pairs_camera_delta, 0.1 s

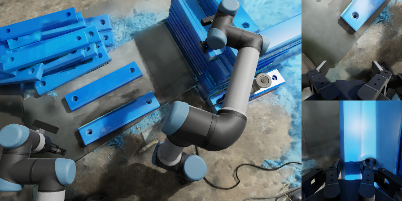R 302 -268 1057, -1 34 94, 93 -34 13, 37. L -420 208 884, 0 35 94, 95 30 -11, 85. Camera 1209, 0 -33 -94

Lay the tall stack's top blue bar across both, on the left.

R: position x=-30 y=+6 z=-7 rotation rx=+0.4 ry=+1.4 rz=+3.8 grip=-37 | L: position x=+0 y=+0 z=+0
